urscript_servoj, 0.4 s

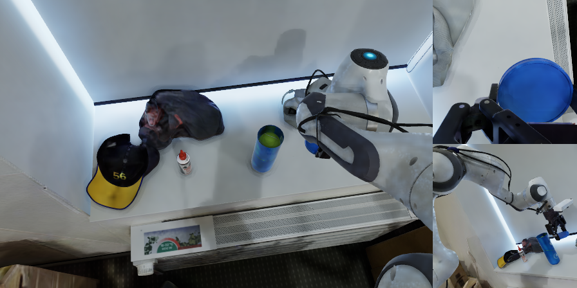R joints -56 25 45 -112 -22 127 -85, 583 -151 190, -2 -2 -100, -99 11 2, 79. Camera 178 139 985, 45 0 -89, -1 -100 -1
servoj([-0.9758, 0.4328, 0.7824, -1.9574, -0.3825, 2.2162, -1.4810])
rq_move(26)

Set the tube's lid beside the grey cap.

servoj([-0.8952, 0.6495, 0.6121, -1.9590, -0.5253, 2.4349, -1.4499])
rq_move(142)
